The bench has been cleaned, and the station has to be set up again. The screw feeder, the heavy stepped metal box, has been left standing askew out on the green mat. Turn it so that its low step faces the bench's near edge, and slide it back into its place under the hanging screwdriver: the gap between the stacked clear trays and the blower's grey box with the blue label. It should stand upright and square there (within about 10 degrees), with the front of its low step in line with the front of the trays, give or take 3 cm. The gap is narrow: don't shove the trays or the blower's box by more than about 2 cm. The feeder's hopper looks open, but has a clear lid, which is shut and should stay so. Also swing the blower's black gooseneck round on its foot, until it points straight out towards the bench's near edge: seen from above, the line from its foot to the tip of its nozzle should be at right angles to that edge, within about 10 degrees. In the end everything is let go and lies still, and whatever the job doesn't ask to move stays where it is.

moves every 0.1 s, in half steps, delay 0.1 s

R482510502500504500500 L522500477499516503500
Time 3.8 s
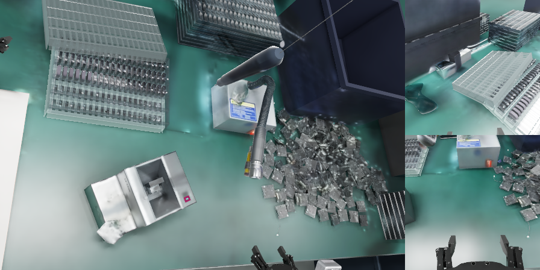C557 R640680254500560580600502498070e576661156 L480673355550556566578503438071e430667238

R463520505502508499500 L543502453498532507500
R449528505502510499500 L550502444499538509500
R449528505502510499500e439498477 L552504443499538509500
R450526507503510501500e441494478 L552506443499536509500
R448530504501508502500 L552506443499538509500
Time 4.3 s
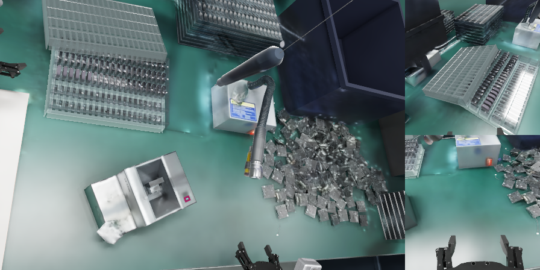C557 R632685256508558581599501490070e565663154 L491674343563560549558506419071e422662240

R450528507502508499500 L555508444499538509500
R450526509502510499500 L553510447499538509500
R448526510503510501500 L555510446499538509500
R449526512503510501500 L552512450499538509500
R451528511503510501500e457480479 L555514451498538507500
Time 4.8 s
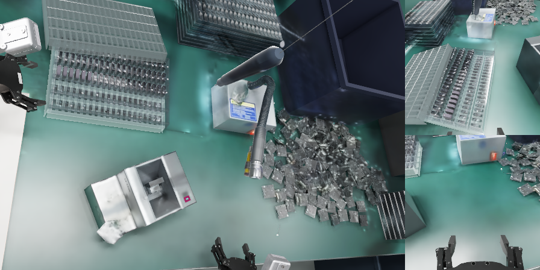C557 R621692258516557580598500481070e549662153 L505676328571566525526508404071e415657247

R452526513503510501500e467474472 L553518453499538509500
R448532510500508500500 L554520455499538509500e491468565
R450528514502508499500 L555520457499536509500e495466570
R452528515503510501500e474482486 L552526460500536511500
R454526519503510501500e486482479 L555528459499538509500
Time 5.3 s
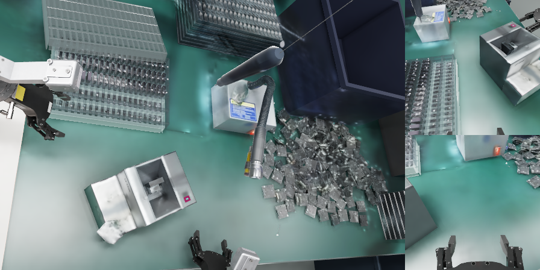C557 R609699262526555580595500469070e538658150 L521682314570572496488506401071e416651263

R451530517500506500500 L557530465498538507500
R454532519501504502500 L558532467498538507500e539480569
R462528518e507496489 L556538472498538507500e544476571
R470524517e527498482 L550546478501538508500
R480514509 L551550482499536509500
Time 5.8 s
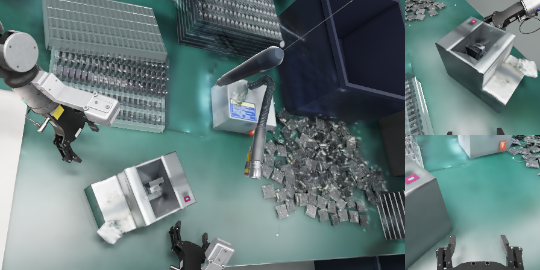C557 R601705266529554579594500465070e536655148 L533690306561575474457503410071e425648277

R490506501 L550552484499536509500e577486555
Re535494479 L544556493500526506500e563482546
Re546494475 L538560499501516504500
R496502499 L530554500499506503500
L522548503
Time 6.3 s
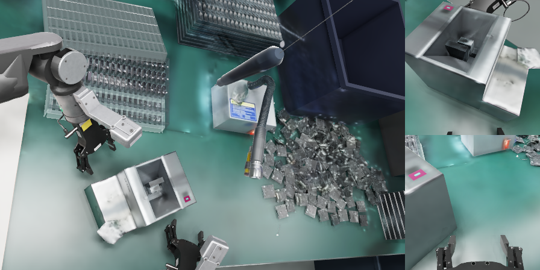C557 R599706267529554579594500466070e543655144 L544704302549578461437501422071e441647286

Re526496489 L510526503e511488513
Re528496488 L503508501e498484513
L496502506
hold
hold
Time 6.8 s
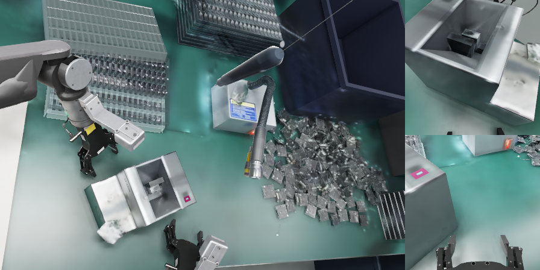C557 R599706267528554579594500466070e545654143 L546709303549578460437500422071e444646287

hold
hold
hold
hold
hold
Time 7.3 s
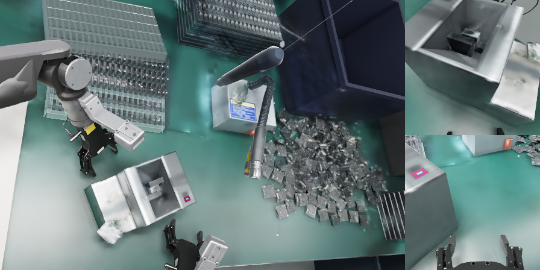C557 R599706267528554579594500466070e545654143 L546709303549578460437500422071e444646287

R497500510 L504500492
R494496519500502500500 L507498485502502499500
R492494524 L510494480
R490490525e524510506 L508492480e495482515
R492488520e532506501 L507492485e494476519
R493488517 L501494491
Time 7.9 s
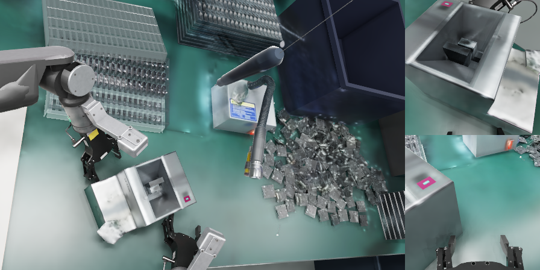C557 R597705271529555578594500465070e547656145 L548708299549577461437500422071e443645288

R497488520500496500500 L503490490
R497486529502494499500 L503486490500496500500
R498484541502490499500e541520519 L498484494500492500500
R501480544504488499500e545518520 L497482492499492498500e479482507
R497484539504486499500 L498486494499492498500e479480507
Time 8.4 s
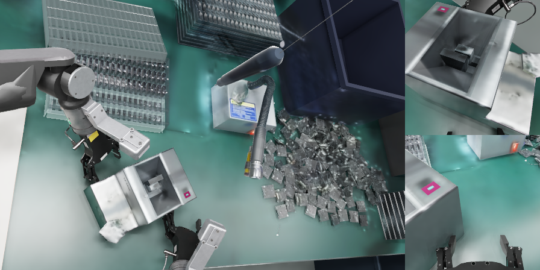C557 R597704274527556578595499468070e553658146 L548706299550578463441500420071e441643289

R497484539504484501500 L495490493500494500500
R497484539503484501500 L497492492499492498500
R497486539503486501500 L497492491499492498500
R497488539504486501500 L498490488497492499500
R494490538504486501500 L500488487497492499500
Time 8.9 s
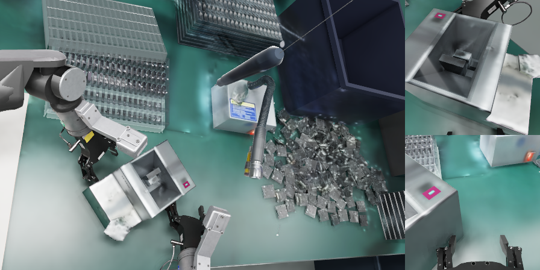C557 R598703282517556581598499480069e563661151 L546704299553579469449501414071e435641289

R494494536503486501500 L500488487499492498500
R493494534503486501500 L501486485499492498500
R491492533503484503500 L502486482497492499500
R487490547503478503500e542512536 L504488482497492497500
R494482549503480501500e543512538 L506492481499492496500
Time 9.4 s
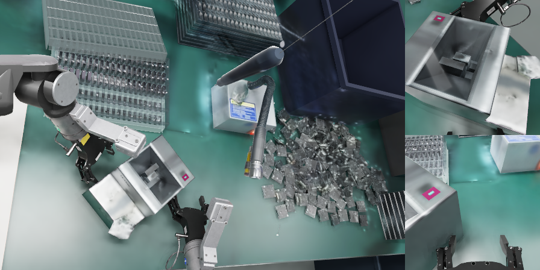C557 R597703287509556583599500489069e569662154 L544703299555579474456501410071e432641287

R497486546503482501500 L507492478499494496500
R485486554503476503500e550510546 L509490478497494497500
R499474556506480498500e550508544 L510488475497492497500
R501480551504482499500 L511486473497492497500
R486484552503478501500e546506545 L511488473497494497500
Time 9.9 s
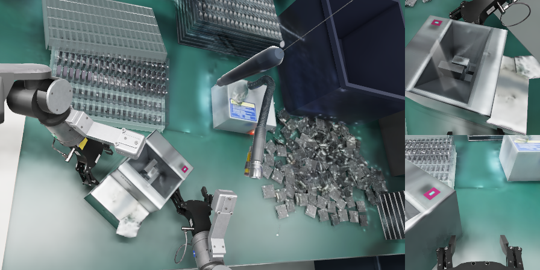C557 R598702291502556583600499498069e576663159 L544702298558579480466501406071e429643285

R493476564504474501500e558506556 L515486471497496497500
R503468556506480498500 L515488471497494497500
R496482531503486501500 L515494476497492497500
R493486528503486501500 L517492471497492497500e502514487
R493484528504486501500 L518488468499492496500
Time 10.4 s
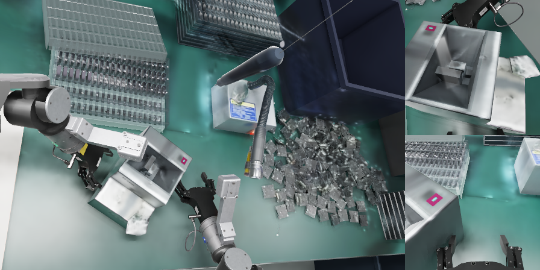C557 R598700299489556582599500513069e585663167 L545701296559579485474501403071e428644282

R492486526503486501500 L520484467497494497500
R492486526503486501500 L530482460498490494500e510524481
R493484528503486501500 L530480460497494492500
R494486525503486501500 L546474443497488492500e519536476
R494486525503486501500 L542474438493494492500e520532478
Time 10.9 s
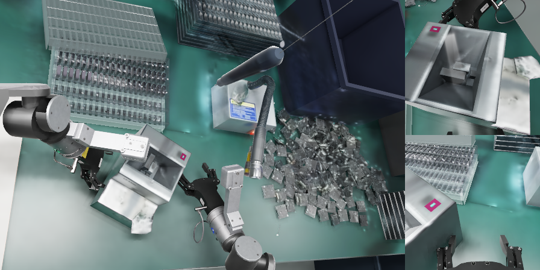C557 R598698304480556581597500524069e591662171 L546700297559580492483503401071e428646280

R510484492503498501500 L526476448493500492500
R523488456503512501500 L493484487496504495500
R523500458502512499500 L489488500
R514502450500514500500 L493492511500502500500
R516492439500520500500 L500490513500504500500
